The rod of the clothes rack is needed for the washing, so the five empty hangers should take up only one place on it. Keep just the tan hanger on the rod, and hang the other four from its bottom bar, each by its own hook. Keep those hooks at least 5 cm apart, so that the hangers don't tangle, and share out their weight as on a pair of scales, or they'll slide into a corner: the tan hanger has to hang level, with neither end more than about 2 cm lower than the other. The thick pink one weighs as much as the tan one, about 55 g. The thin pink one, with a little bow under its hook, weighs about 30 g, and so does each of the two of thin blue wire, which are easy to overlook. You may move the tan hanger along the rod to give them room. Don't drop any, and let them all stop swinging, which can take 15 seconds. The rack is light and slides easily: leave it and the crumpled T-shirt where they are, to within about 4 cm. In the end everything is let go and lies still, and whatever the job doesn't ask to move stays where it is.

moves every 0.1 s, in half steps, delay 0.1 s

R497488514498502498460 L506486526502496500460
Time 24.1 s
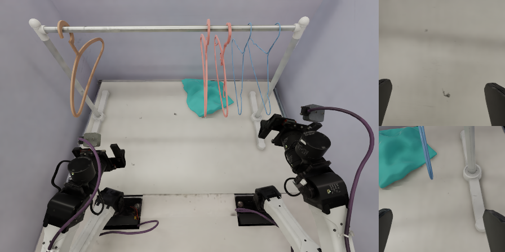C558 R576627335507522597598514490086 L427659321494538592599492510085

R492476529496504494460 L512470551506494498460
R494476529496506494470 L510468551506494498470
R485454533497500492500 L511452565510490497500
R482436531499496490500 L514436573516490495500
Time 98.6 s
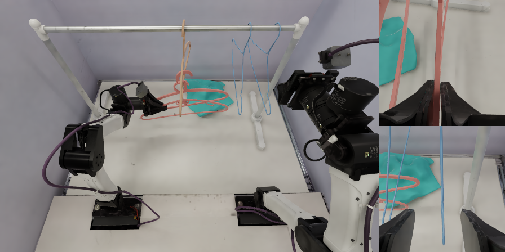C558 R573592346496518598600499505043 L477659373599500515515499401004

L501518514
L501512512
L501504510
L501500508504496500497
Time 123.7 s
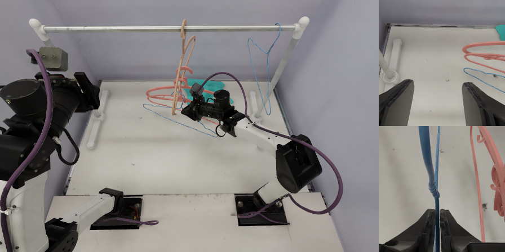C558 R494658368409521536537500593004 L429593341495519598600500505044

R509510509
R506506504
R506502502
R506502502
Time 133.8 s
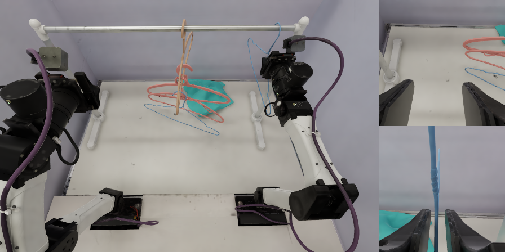C558 R572605392494491599600499506009 L429593341495519598600500505044

R502480498
R502468496
R502460494
R501460488
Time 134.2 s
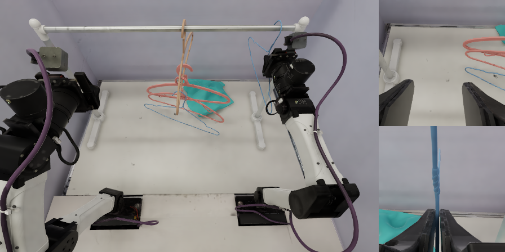C558 R572602392494492599600499506004 L429593341495519598600500505044

R503464486
R503468482
R502472480
R504472472
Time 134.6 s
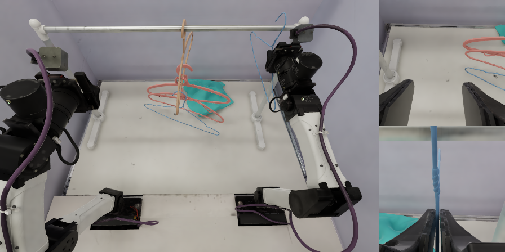C558 R572596390494492599600499506004 L429593341495519598600500505044

R503470462
R504470452
R506466443
R505464441506500500497
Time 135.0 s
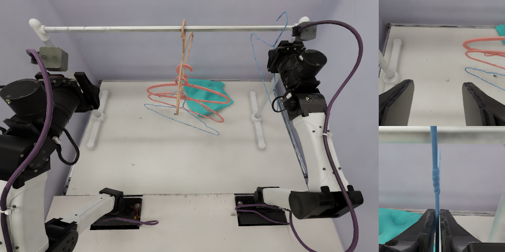C558 R572595387494495600600499506004 L429593341495519598600500505044

R504466452506498500497
R505474461
R504488470
R502494472502498500497
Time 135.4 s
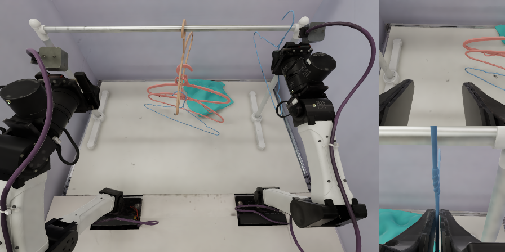C558 R572591381494492600600499506004 L429593341495519598600500505044

R504492470
R503494468
R504500470
R502506478
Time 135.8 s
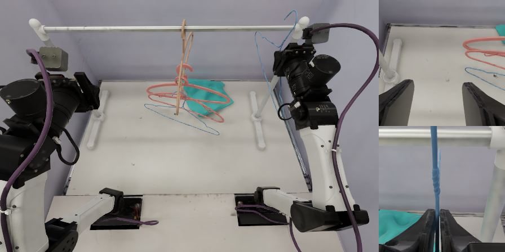C558 R572589378494490599600499506004 L429593341495519598600500505044

R503510486
R501512492
R502512494
R502510494
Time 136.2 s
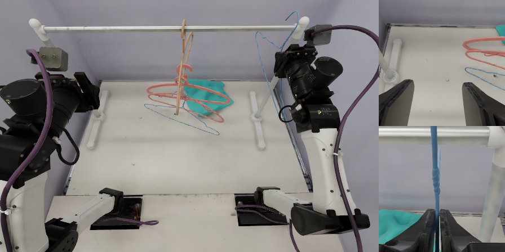C558 R572589377494490599600499506004 L429593341495519598600500505044

R502510494
R502508494
R502504494
hold
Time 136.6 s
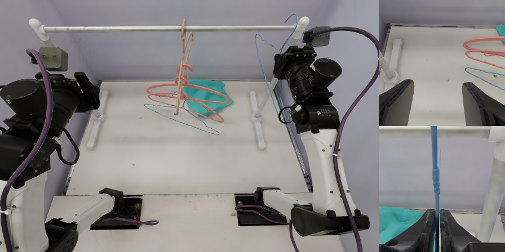C558 R572590376494492599600499506004 L429593341495519598600500505044

hold
hold
hold
hold
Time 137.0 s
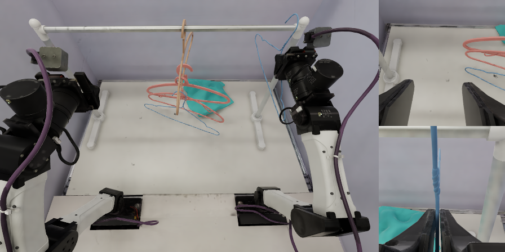C558 R572590375493491599600499507004 L429593341495519598600500505044

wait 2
R485506483508490499497
R467514464514478497497
R455532457518468495497
R449528458524462494497
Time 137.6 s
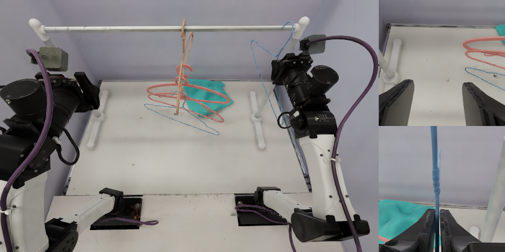C558 R571596373488493599599499512004 L429593341495519598600500505044

R453518470524466496497
R454526500520466494497
R454530522516466495497
R452542534514466495497
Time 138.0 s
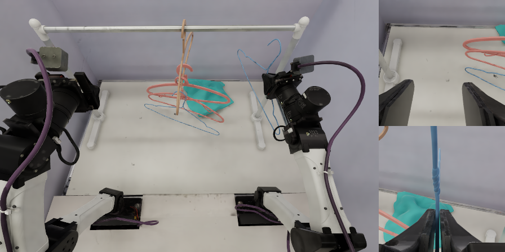C558 R565604369472488595596496527004 L429593341495519598600500505044

R454546548512466495497
R452542554510468495497
R454532558512468495497
R465514541512476497497
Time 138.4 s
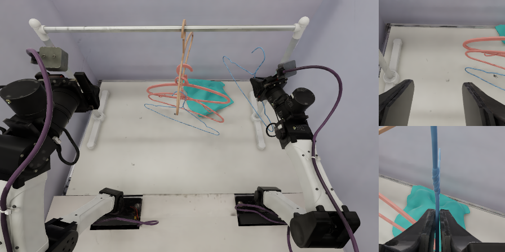C558 R559616376458490590591495542004 L429593341495519598600500505044

R465512545512476497497
R464510551510476497497
R459516565508474497497
R468508553506480498497
